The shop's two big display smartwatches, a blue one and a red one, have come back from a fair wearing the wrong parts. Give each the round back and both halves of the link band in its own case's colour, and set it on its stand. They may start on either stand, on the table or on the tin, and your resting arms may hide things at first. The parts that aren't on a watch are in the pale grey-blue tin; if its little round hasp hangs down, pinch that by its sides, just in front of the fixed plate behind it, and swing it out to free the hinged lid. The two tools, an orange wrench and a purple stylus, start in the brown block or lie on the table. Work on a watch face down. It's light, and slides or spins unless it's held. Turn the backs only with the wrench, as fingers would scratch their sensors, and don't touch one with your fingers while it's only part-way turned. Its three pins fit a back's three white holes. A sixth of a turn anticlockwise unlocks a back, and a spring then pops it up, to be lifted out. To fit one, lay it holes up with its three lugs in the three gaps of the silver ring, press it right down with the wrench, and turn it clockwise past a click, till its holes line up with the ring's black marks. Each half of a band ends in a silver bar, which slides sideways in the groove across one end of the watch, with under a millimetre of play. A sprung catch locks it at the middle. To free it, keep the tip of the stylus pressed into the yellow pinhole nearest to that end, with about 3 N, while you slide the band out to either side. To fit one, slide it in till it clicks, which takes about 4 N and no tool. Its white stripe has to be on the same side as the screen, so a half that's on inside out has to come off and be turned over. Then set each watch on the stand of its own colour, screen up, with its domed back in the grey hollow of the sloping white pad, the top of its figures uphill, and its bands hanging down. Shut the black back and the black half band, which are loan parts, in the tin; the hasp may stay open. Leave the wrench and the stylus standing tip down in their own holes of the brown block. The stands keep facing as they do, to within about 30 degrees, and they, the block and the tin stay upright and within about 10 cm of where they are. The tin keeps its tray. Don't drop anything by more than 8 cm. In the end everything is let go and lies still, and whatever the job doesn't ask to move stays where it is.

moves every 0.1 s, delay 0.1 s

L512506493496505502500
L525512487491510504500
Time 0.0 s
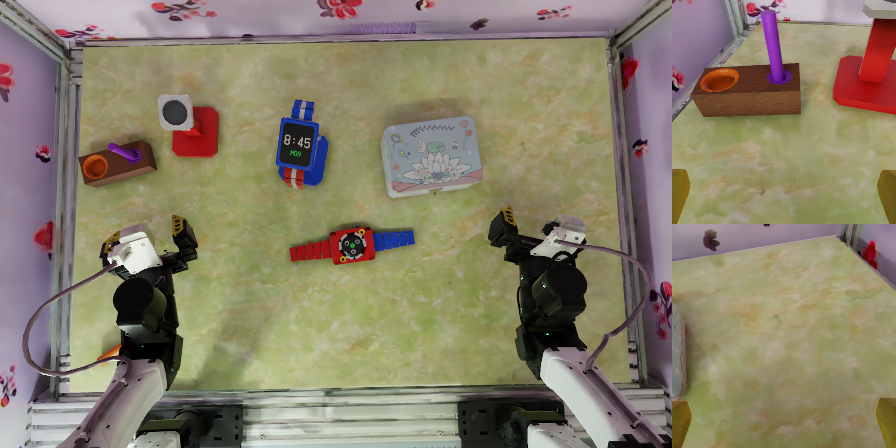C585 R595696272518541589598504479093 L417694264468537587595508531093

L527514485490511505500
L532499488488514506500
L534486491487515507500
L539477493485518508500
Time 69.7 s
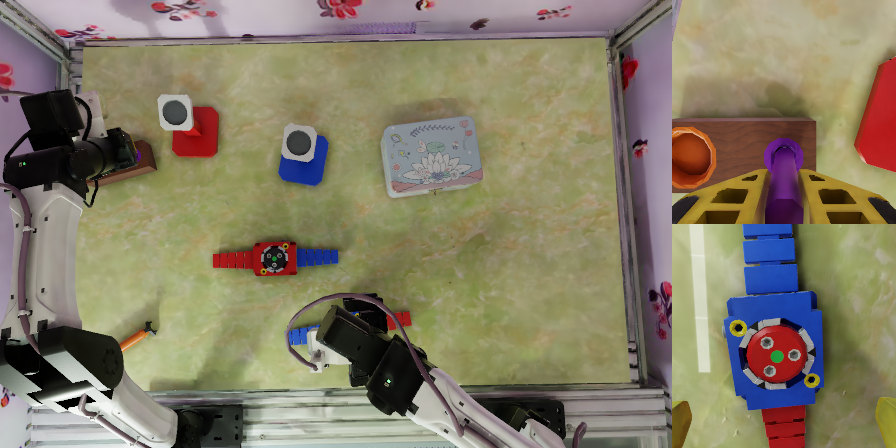C585 R513701215481598503489494599093 L403695299488592538596501528013

L500500499500500499488
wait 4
L500493498501500500490
L500487497502500500490
L500480496503500501490
L500474496504500501490
L500468495505500501490
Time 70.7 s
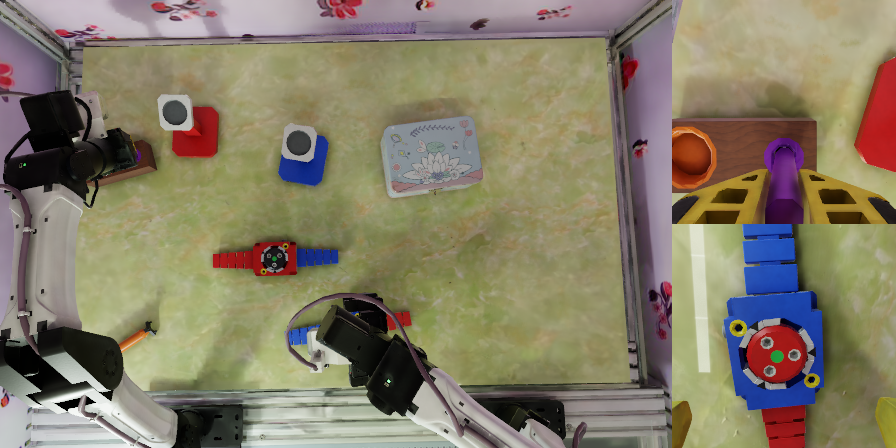C585 R513701215481598503489494599093 L403695299488591539596501528013

L501461494507500501490
L501455495508500502490
L501450496509500502490
L501456499508501502490
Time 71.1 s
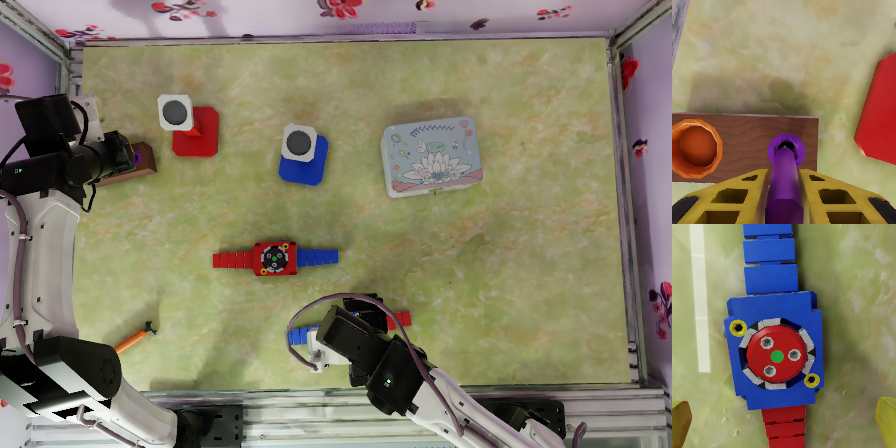C585 R513701215481598503489494599093 L403692297488591540596501528013

L502465498506501501490
L502472498505501501490
L502474498504501501490
L503474498504501501490
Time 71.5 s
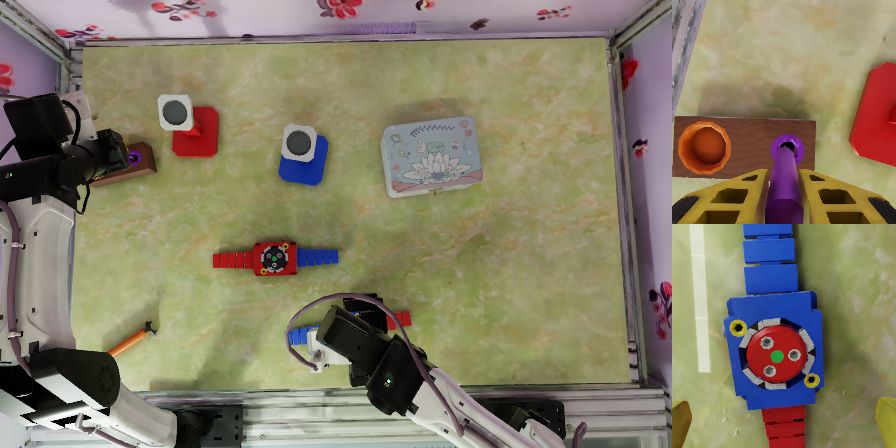C585 R513701215481598503489494599093 L402688297487590543596500529013

L503474499504501501490
L503475499504501501490
L502481499
L502490500
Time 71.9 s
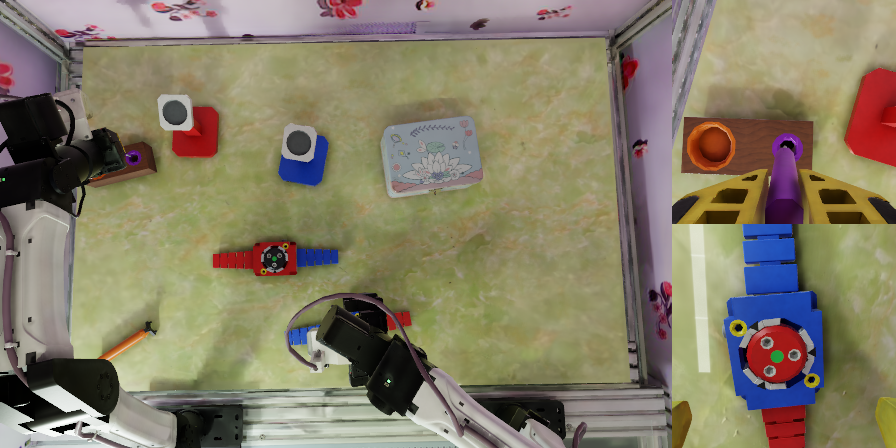C585 R513701215481598503489494599093 L403684297486588545596500529013

L502497501
L502500502
L501499503
L501500503
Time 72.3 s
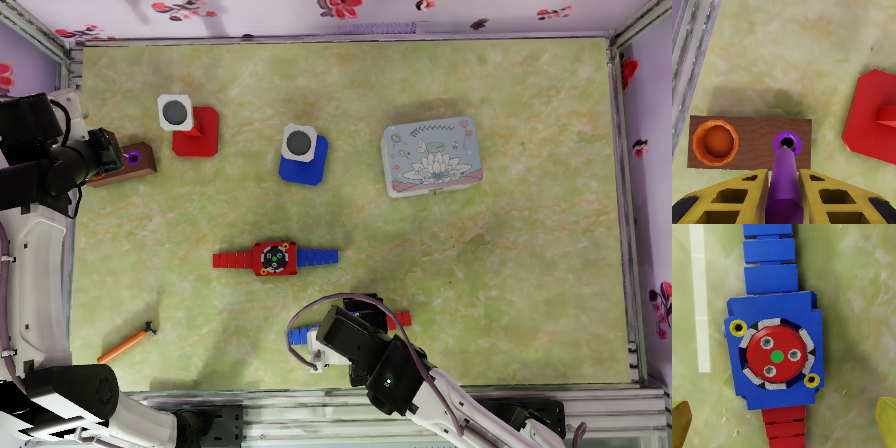C585 R513701215481598503489494599093 L403682297486588546596500529013

L500502502
L500504501
L500505500
L500504501
L501504501
L500504500
R497499502500499506460 L514503494500505500490
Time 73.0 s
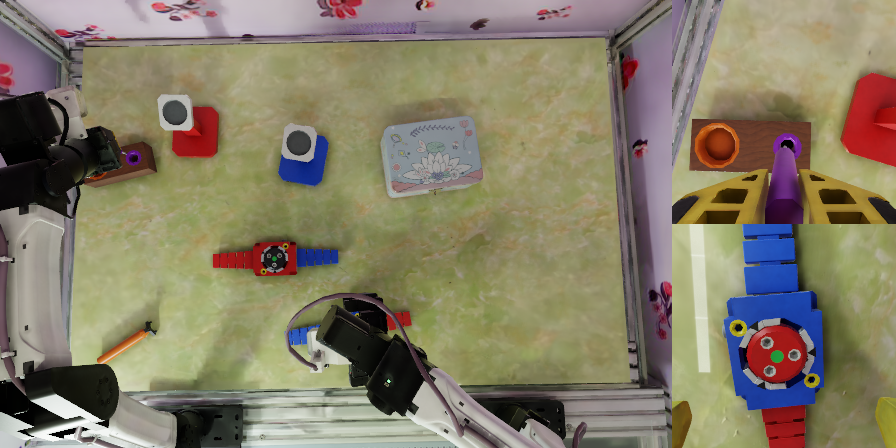C585 R513701215481598503489494599093 L403681297486587547596500528013

R494497503500498511460 L527501487500511500490
R492495504500498515473 L536500482500515500490
R491489505501496519493 L541492480503517500490
R492485505502496523500 L541485480506518500490
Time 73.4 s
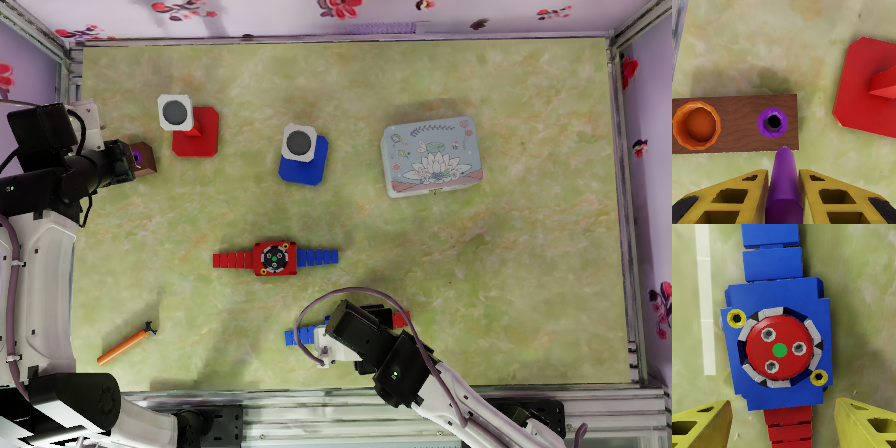C585 R515704215478597501490497599049 L409685292491590542598501520013

R495486504502495524500 L539487477507518500490
R492487503503495519500 L527489486506513500490
R490487503503494519500 L527493486506514500490
R491487503503494521500 L530495485506515500490
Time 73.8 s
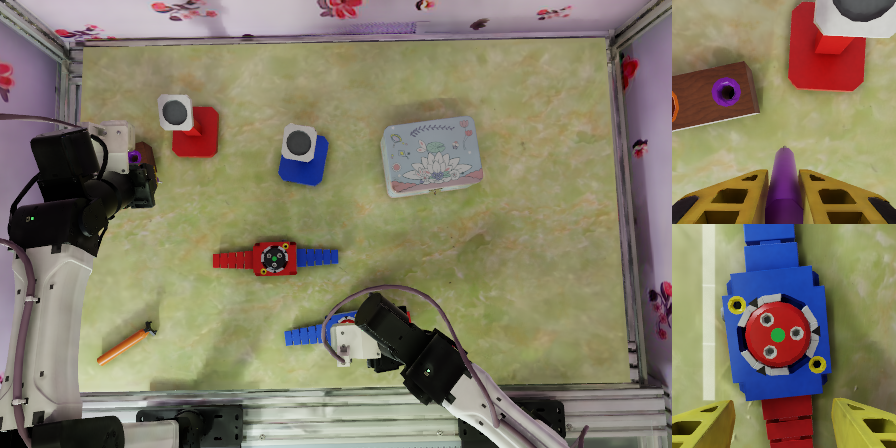C585 R518704215464593499491497600047 L420682285498589545600500504013

R497487504503495523500 L537497476504517500490
R498486504503495524500 L541493475505518500490
R495484504504494525500 L541491477506519500490
R493484504505493525500 L539494476506519499490
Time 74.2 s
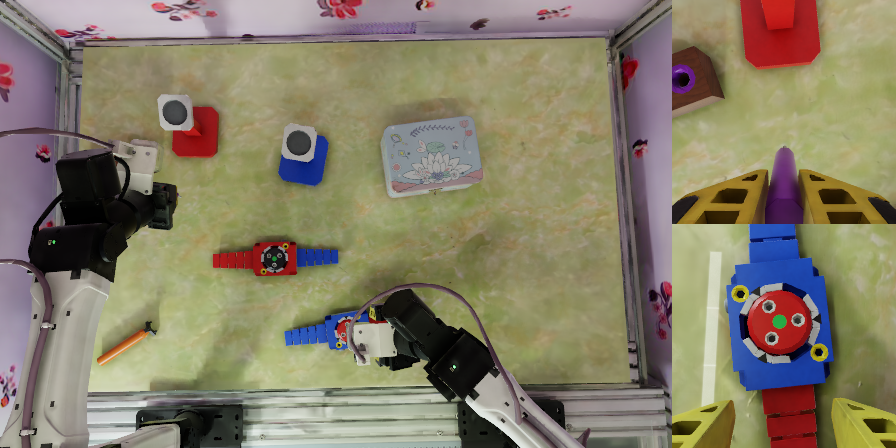C585 R522705216451587497491498600047 L431682277505589545599501488013

R494483504505493525500 L538496475505519499490
R495483504505493526500 L539497474504519499490
R495482504505493526500 L539497475504518499490
R495482504506492526500 L540497474504518499490
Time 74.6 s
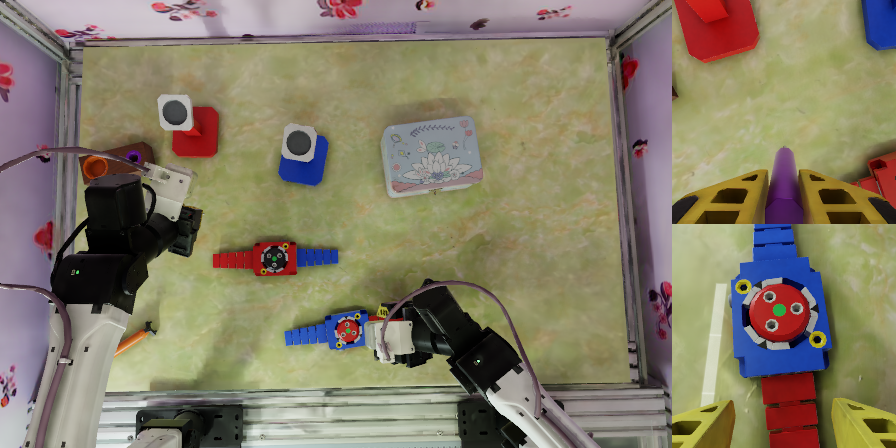C585 R525705216436577495491499600047 L442682269513589544595501469013

R495482505507492525500 L539498473504518499490
R495482505507492525500 L538499473504518499490
R490489505507492520500 L538499473503518498490
R484497505506492516500 L538499472503518498490
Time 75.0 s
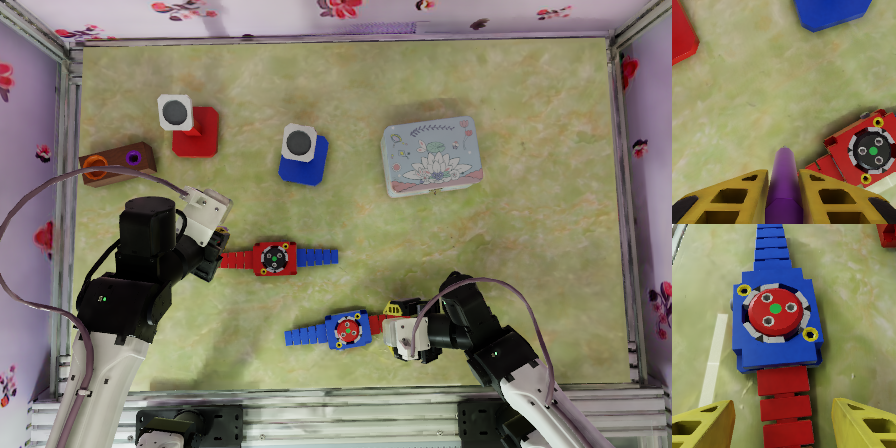C585 R527705217424564495491497600047 L455681260521588542588502452013

R481505506505493512500 L537500473503518498490
R487505501505494509500 L538501471502518498490
R492501496505495508500 L538501470502518499490
R495498492505496507500 L537501470501518499490
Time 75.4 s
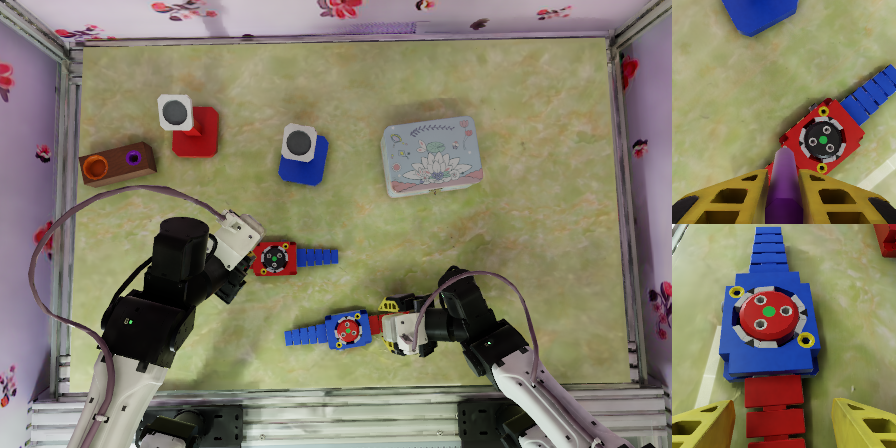C585 R525708218420559493488496599047 L467680253529588539577503437013

R495496494504496507500 L536501469501518499490
R494493497504496506500 L536502469500517499490
R492490501504496506500 L534504468499517499490
R492491500504496506500 L534504466499517499490
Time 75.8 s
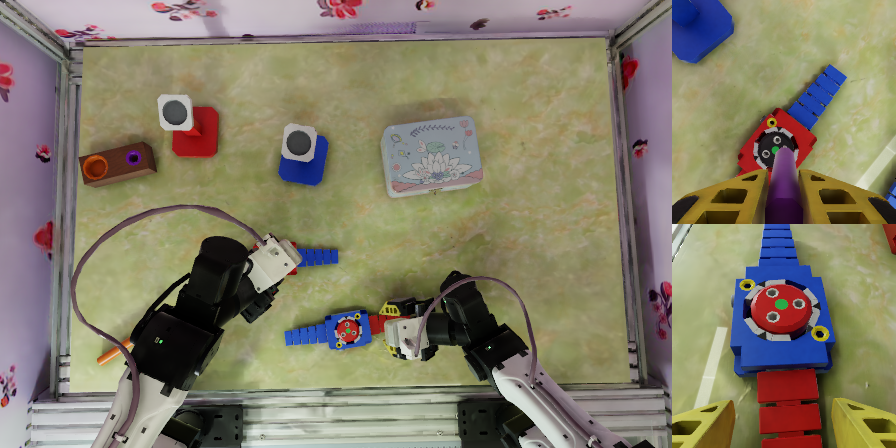C585 R526710216419558493488495599047 L479679246535587534564504423013

R493491500504497506500 L533505465499517499490
R493491500504497505500 L532505465499517499490
R494494499503497504500 L533504465499517500490
R496495499502498503500 L533504466499517500490
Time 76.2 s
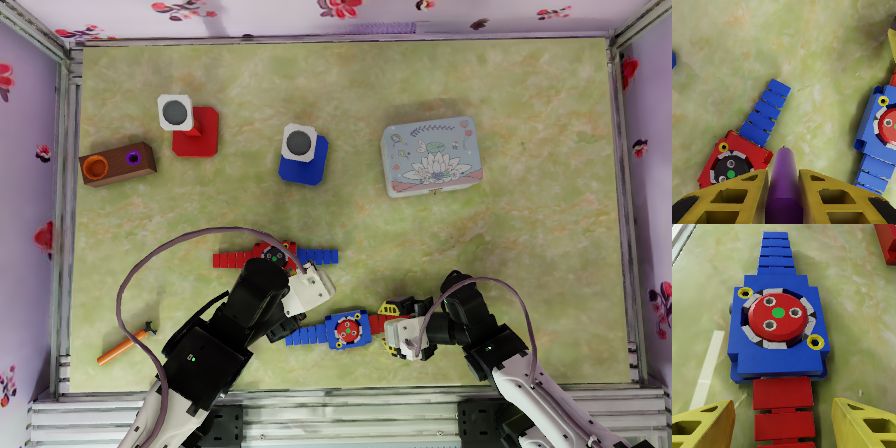C585 R525709217418556493487493599047 L491680237541587527549505413013

R497497499 L533504467499516500490
R499499499 L531504470498515500490
L528504475498514500490
L525503480498512500490
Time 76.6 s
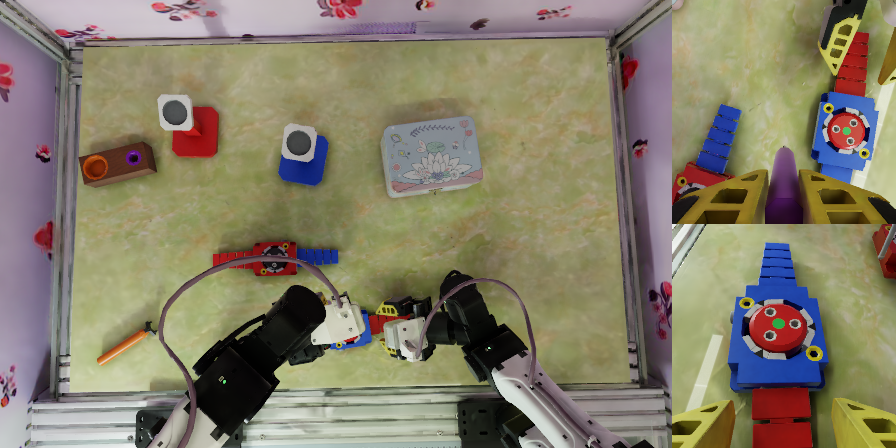C585 R524708217416554493486491599047 L502680227545587520532505405013

L522502484499510500490
L519501486499509499490
L512502490499506500490
L509505493498504500490
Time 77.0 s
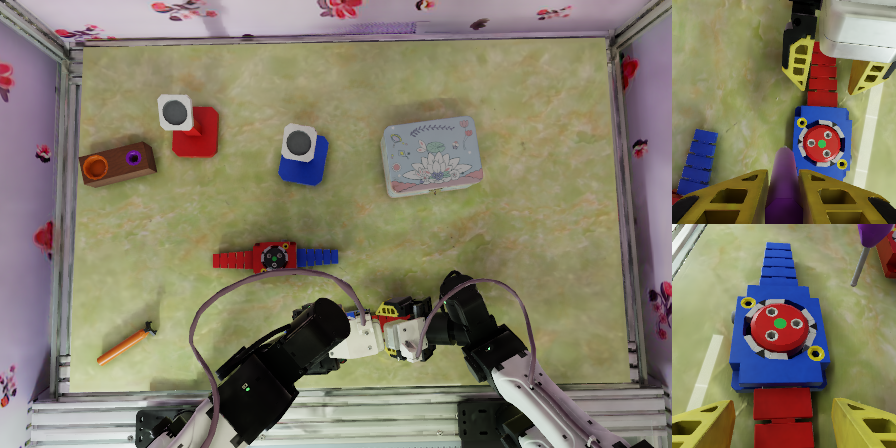C585 R524708216416554493486491599047 L508680223546587515522505403013

L508508494498503499490
L508509494499503499490
L508510494499503499490
L509512495499503499490
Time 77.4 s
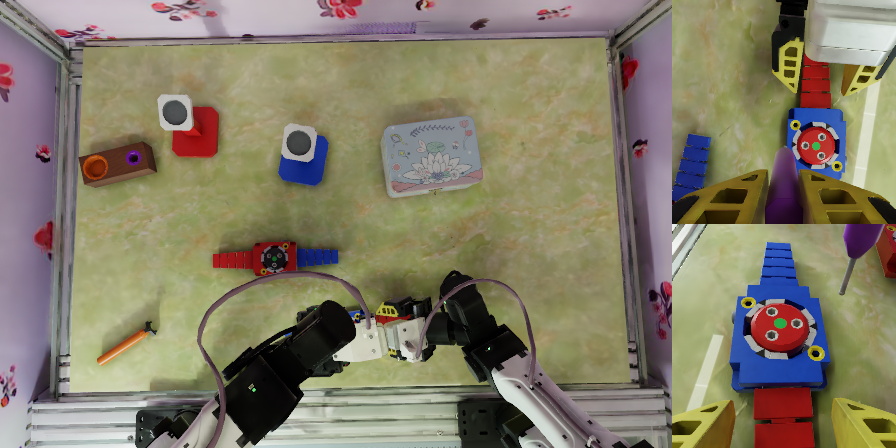C585 R524708216416554493486491599047 L509681222546588514520505402013

L508515495499503499490
L507515495499503499490
L505514496
L504512496
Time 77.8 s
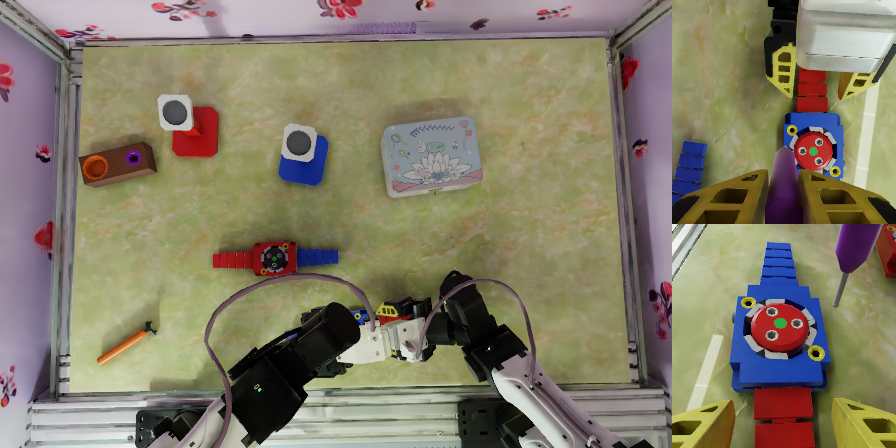C585 R524708216416554493486491599047 L511682221547587513519505402013

L504511496
L503511496
L503512496
L502510496
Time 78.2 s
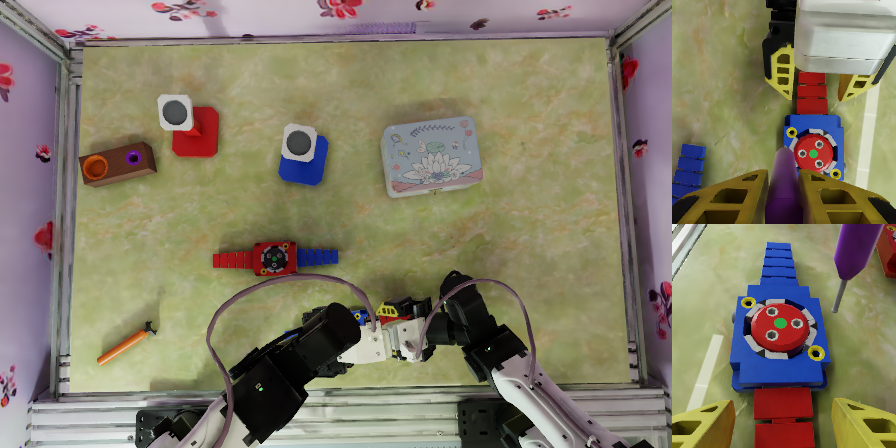C585 R524708216416554493486491599047 L511683221547587513518505402013

L502505498
L502500499
L502499500
hold
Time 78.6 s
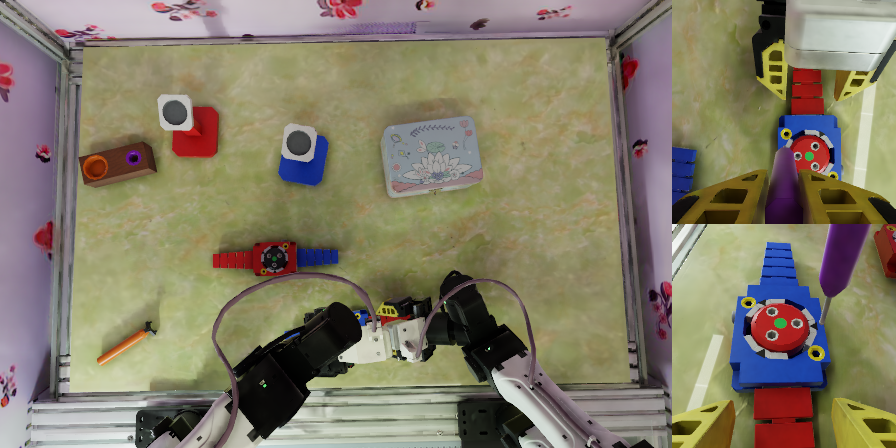C585 R524708216416554493486491599047 L512685220547587512517504402013

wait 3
R499503500498499499500 L501502501
R498507500497499498500 L503504501499500501490
R497510500496498497500 L505505502499500502490
R496514501494498496500 L507505502499501502490
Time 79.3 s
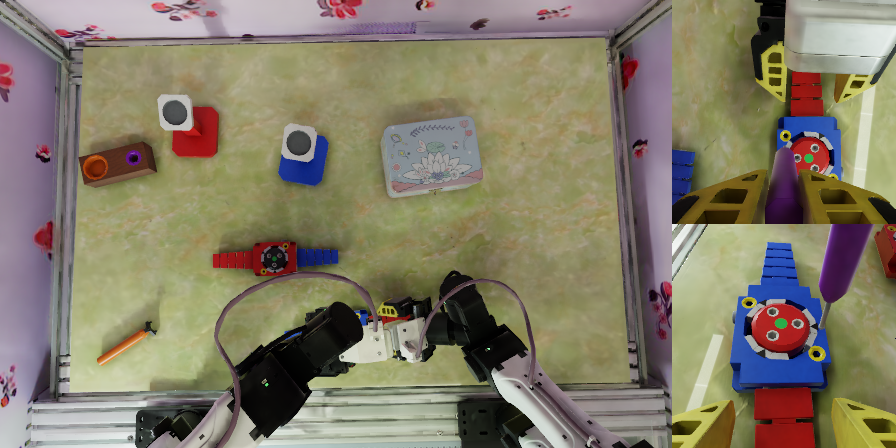C585 R524708216416554492485491599047 L512686220547588511517503401013

R495514503494498496500 L509502504
R495512504494499496500 L510498506500500500490
R495511503495499497500 L511495507
R497511502495499497500 L510496506500500500490
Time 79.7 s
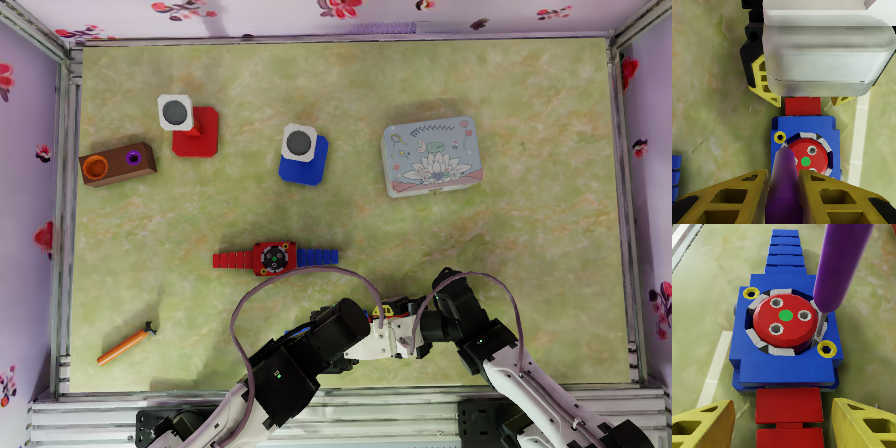C585 R523711216418556488483496598047 L513690220545589508515501401013

R497511503495500497500 L507498505
R497511503495500497500 L506500505
R497508503496500498500 L504502504499500501490
R498506504497500498500 L503503503
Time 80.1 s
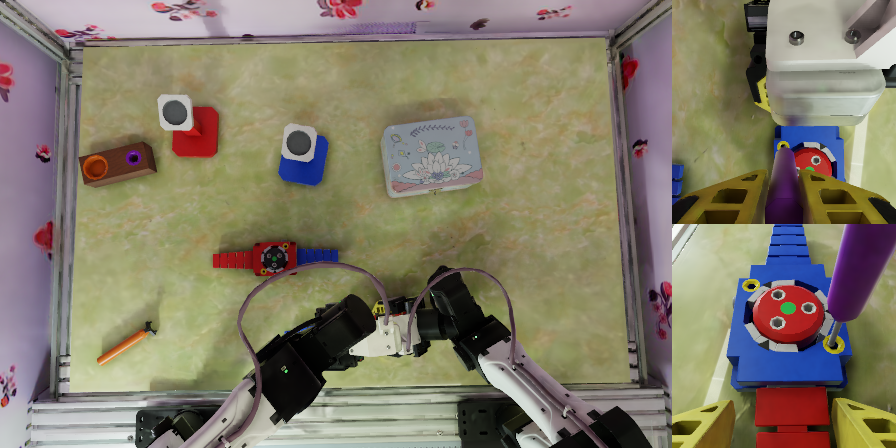C585 R522714215419557486482499598047 L515690221545589508515501401013

R498504504 L503502503499500502490
R498504504 L503502503499500502490
R498504503 L503503503
R498504503 L502504503498500503490
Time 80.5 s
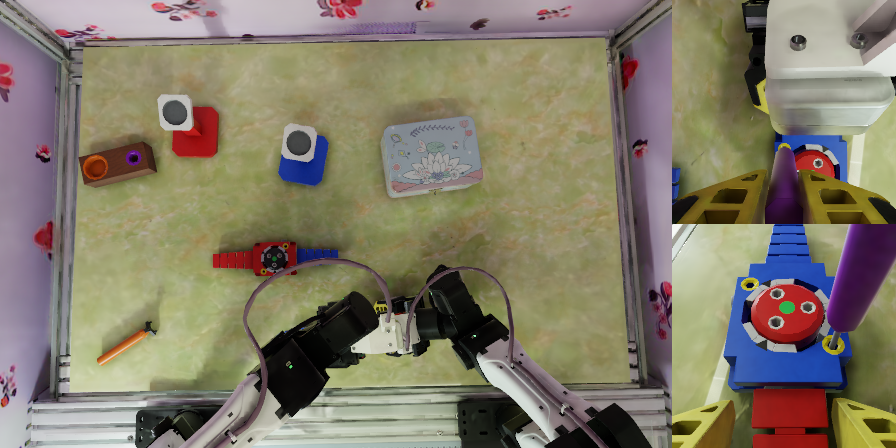C585 R522714216419557486482500598047 L516692221544590507515501401013

R499504502 L501504502498500503490
R500503501 L501504502498500503490
R501503500 L500504501
R501503500 L500504501
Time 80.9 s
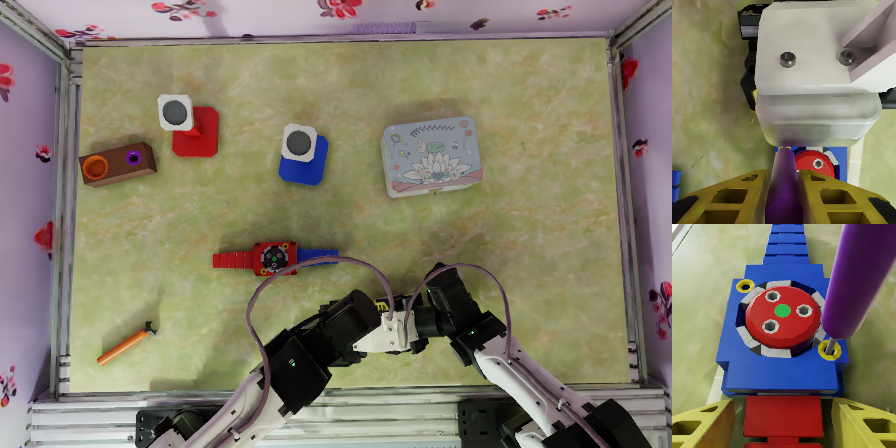C585 R522714216420558485482501598047 L516692222544590507515500401013

R500503500 L500504501
R500503500 L500504501
R501503500 L499504501
R501503500 L499504501
